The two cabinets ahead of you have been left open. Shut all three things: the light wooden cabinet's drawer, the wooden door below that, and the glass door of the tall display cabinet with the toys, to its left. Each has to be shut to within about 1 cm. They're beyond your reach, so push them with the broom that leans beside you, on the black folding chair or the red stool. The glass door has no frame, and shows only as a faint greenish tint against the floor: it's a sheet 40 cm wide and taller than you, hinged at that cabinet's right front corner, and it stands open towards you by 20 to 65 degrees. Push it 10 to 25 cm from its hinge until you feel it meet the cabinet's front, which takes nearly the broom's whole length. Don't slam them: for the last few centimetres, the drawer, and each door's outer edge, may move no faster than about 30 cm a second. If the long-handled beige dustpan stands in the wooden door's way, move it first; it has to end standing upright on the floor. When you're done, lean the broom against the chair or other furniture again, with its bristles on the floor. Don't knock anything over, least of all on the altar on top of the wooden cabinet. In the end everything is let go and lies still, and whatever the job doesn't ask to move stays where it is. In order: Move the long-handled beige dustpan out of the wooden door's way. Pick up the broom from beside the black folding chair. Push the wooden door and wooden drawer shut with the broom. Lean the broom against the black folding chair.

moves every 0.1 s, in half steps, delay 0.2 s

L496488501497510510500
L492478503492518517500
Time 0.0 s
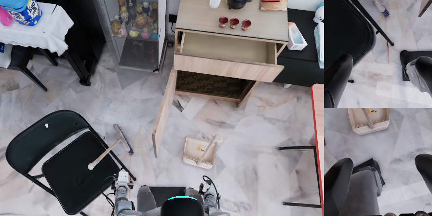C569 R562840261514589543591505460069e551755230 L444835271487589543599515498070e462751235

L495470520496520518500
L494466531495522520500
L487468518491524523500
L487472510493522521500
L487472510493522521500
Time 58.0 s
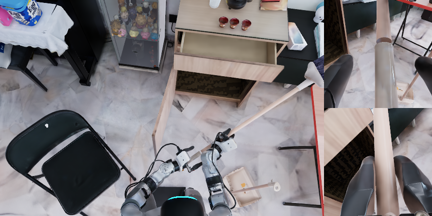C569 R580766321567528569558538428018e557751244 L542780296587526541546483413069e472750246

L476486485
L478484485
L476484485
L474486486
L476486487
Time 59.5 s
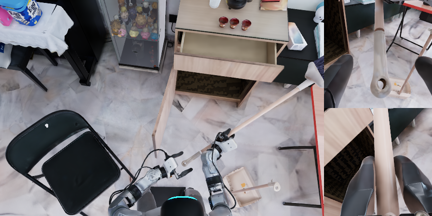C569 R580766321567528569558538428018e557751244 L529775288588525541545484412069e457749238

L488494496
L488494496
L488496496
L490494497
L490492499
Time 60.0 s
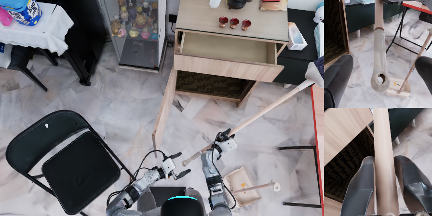C569 R580766321567528569558538428018e557751244 L527775287588525541545483412069e455748237

L488492498
L488494498
L488494496
L490494497
L490494497
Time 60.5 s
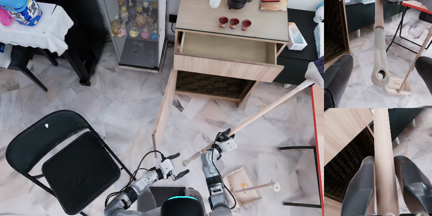C569 R580766321567528569558538428018e557751244 L525774286588525541545483412069e453747236

L490494499
L492494499
L494494501
L496496501
L496496501
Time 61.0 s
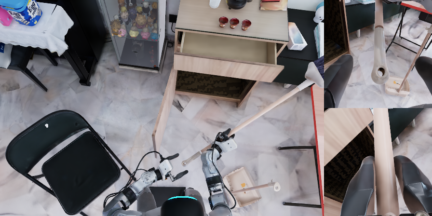C569 R580766321567528569558538428018e557751244 L524774286588525541545483412069e452747235

L496496501
L496498501
hold
hold
hold
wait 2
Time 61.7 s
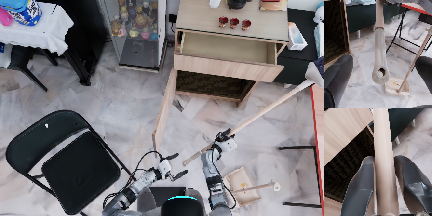C569 R580766321567528569558538428018e557751243 L523773286588524541545483413069e452747235

R507506493499498496490
R514510484499494492490
R517512480500492488490
R517508482502490488490
R517506482502490488490
R516504484501492490490
R514504484501494490490
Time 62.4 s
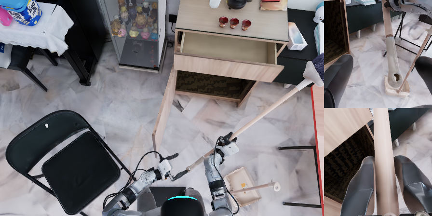C569 R583769317565526571564532430018e560752239 L523773286588524541545483413069e452747235

R517504480501494490490
R519504476502492488490
R520504474502492488490
R519504476502492488490
R517502478501494490490
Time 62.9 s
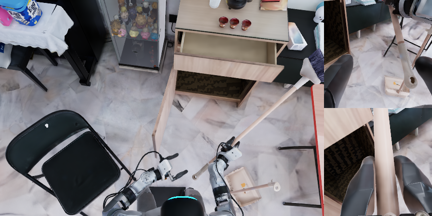C569 R587772312562522575571525434018e563752233 L523773286588524541545483413069e452747235

R517502478501496492490 L488498496500496500500
R518504474501496492490 L476498495500494500500
R518502472501496492490 L471494494500490498500
R518500474501496490490 L472490496502490498500
R520498474503496490490 L470490496502490498500
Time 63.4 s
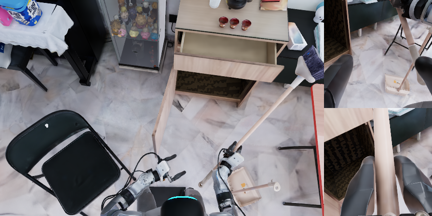C569 R589774307558519579577518439018e566751228 L520774285587525543548482414069e450746233

R520500472503496490490 L470490496502490498500
R522502471501496492490 L470492496500488498500
R520504468499498492490 L472492496502490498500
R517504466499498492490 L470492496502490498500
R515504464501498494490 L470492496502490498500
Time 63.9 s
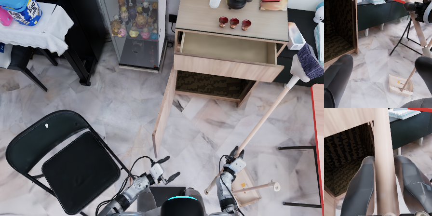C569 R591776302554516583582512444018e568750223 L513774283583525550554482418069e446744228

R515502464501498492490 L470492496502488498500
R515502464501498492490 L470492496502490498500
R515502462501498492490 L470492496502490500500
R515502462501498492490 L468492496500490500500
R516500470 L480494497500492498500
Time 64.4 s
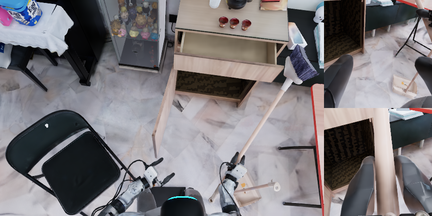C569 R592778296549516585586506449018e569749218 L506773282579524556560483422069e443741224

R514500470501502496490 L480494497500492498500
R513502465501502496490 L476496497502490498500
R509504461499500496490 L471498494500490500500
R505502462 L468496496502490500500
R507502461501500496490 L468496496500490500500
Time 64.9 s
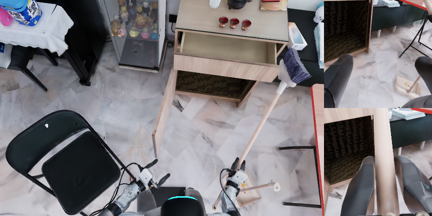C569 R591780290546516587588501453018e569747213 L500772281575524561565482426069e441739221

R508502459501502496490 L468494496502490500500
R508504459501502496490 L468496496500490500500
R509502465 L474496497500492500500
R509502465500502498490 L476496495500492500500
R507504461 L473496494502490500500
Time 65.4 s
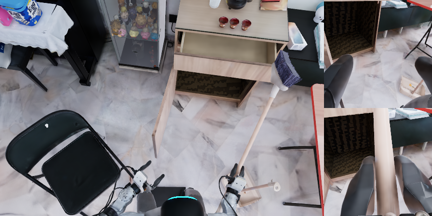C569 R590781283542517589591497458018e569746209 L493772280571524566571482431069e439736217

R506508458498502498490 L469498494502490500500
R504506458 L467498494500490500500
R504506456498502498490 L465502493500488500500
R504506456 L467500494500488500500
R504506456498504498490 L467500494500490500500
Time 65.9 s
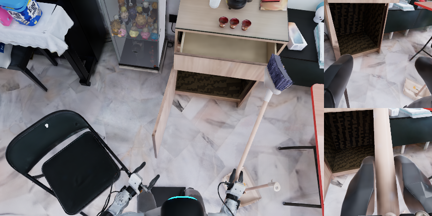C569 R588783277538518591592495462018e568744206 L487771278566524571575482436069e438733214

R507504463 L473500494500492502500
R505504462498504498490 L473502494500492502500
R503506460498504500490 L471502492498492502500
R500506456496502499490 L465504491498490502500
R500508456 L465502491500490502500
